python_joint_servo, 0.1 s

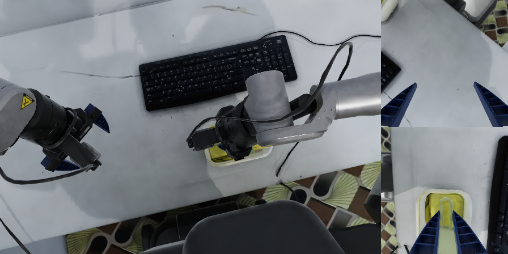R joints -76 -64 66 -131 94 -74 82, 262 -77 99, -1 25 -97, 100 5 0, 20. L joints -89 83 -80 -101 -60 -83 15, 309 234 155, -26 -22 -94, -64 77 0, 101. Camera 184 20 924, 15 -4 -99, -22 -97 0
right.servo_j([-1.327, -1.113, 1.144, -2.289, 1.648, -1.295, 1.428])
right.gripper.move(0.020)
left.servo_j([-1.554, 1.445, -1.400, -1.769, -1.045, -1.450, 0.255])
left.gripper.move(0.101)

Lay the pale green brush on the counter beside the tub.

right.servo_j([-1.298, -1.197, 1.132, -2.268, 1.576, -1.271, 1.327])
right.gripper.move(0.000)
left.gripper.move(0.102)
